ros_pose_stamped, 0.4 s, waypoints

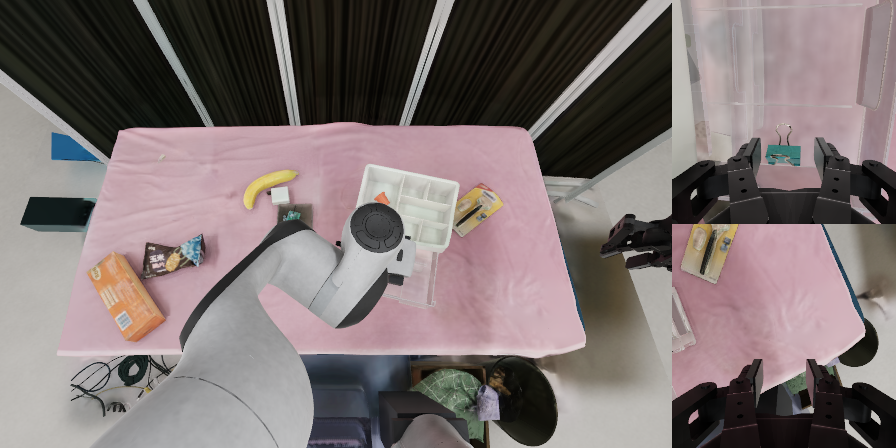R 364 -513 350, 0 0 -100, -47 -88 -1, 35. L 399 -83 156, 10 0 -99, -97 22 -10, 44. Camera 229 -31 839, 36 0 -93, 0 -100 0
right_pose: {position: {x: 0.3638, y: -0.5132, z: 0.3495}, orientation: {x: -0.970, y: 0.244, z: -0.001, w: 0.003}}
right_gripper: {position: 0.0351}
left_pose: {position: {x: 0.3995, y: -0.0828, z: 0.1564}, orientation: {x: -0.623, y: 0.780, z: -0.032, w: 0.041}}
left_gripper: {position: 0.0443}

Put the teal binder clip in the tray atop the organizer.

right_pose: {position: {x: 0.3637, y: -0.5132, z: 0.3495}, orientation: {x: -0.970, y: 0.244, z: -0.001, w: 0.003}}
right_gripper: {position: 0.0355}
left_pose: {position: {x: 0.4007, y: -0.0795, z: 0.1533}, orientation: {x: -0.618, y: 0.784, z: -0.032, w: 0.042}}
left_gripper: {position: 0.0442}
